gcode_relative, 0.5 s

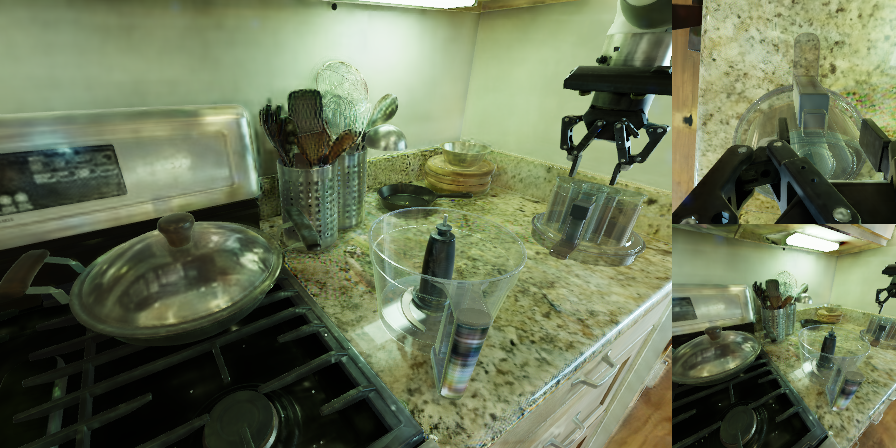R 473 -155 175, 0 0 -100, 98 21 0, 56. Camera 199 506 366, 78 -42 -45, -48 -88 -1

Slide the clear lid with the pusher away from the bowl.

G91 G1 X0.0 Y0.0 Z-54.9 A0.2 B0.5 C0.5 S56.0
